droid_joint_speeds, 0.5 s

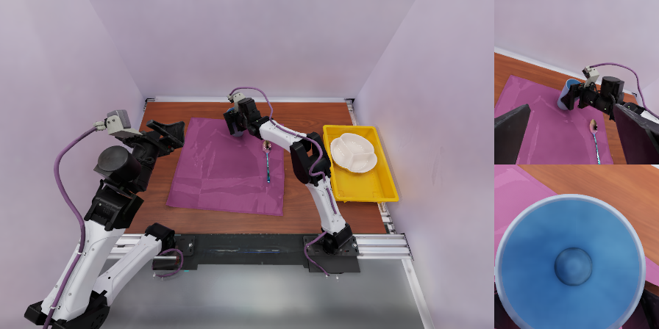R joints 34 137 110 -6 2 1, 537 53 75, 70 44 -56, 52 -85 -1, 78. L joints -23 37 53 -15 -18 -29, 265 233 381, 100 -9 1, -8 -87 49, 87. Camera -110 11 853, 48 -1 -88, 0 -100 0

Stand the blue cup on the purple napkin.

[0.00, 0.05, -0.01, 0.07, -0.02, -0.01, 0.58, 0.00, 0.00, 0.00, 0.00, 0.00, 0.00, 0.01]
